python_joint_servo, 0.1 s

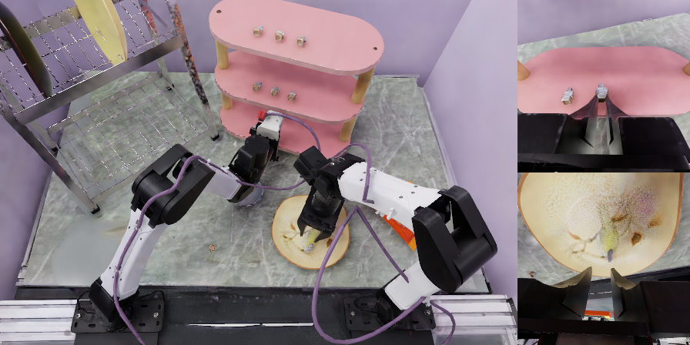R joints 34 89 54 -53 -1 61, 182 -136 61, 3 4 -100, -44 -89 -5, 31. L joints -43 134 73 52 -21 -3, 480 -54 59, 92 -36 -16, -36 -93 0, 13. Camera -174 7 947, 51 -2 -86, -1 -100 1
right.servo_j([0.596, 1.547, 0.945, -0.920, -0.020, 1.066])
right.gripper.move(0.031)
left.servo_j([-0.747, 2.346, 1.269, 0.908, -0.367, -0.047])
left.gripper.move(0.013)

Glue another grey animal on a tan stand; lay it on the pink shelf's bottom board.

right.servo_j([0.610, 1.547, 0.916, -0.943, -0.006, 1.080])
right.gripper.move(0.032)
left.servo_j([-0.730, 2.373, 1.279, 0.930, -0.374, -0.045])
left.gripper.move(0.007)
